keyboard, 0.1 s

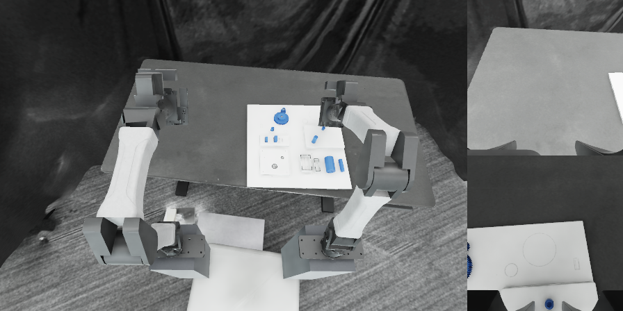R 341 812 564, 6 80 60, 100 0 -9, 33. L -193 641 476, 2 66 75, 100 1 -3, 74. Camera 871, -1 88 47, 100 1 0

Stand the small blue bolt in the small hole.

R> f2 x1
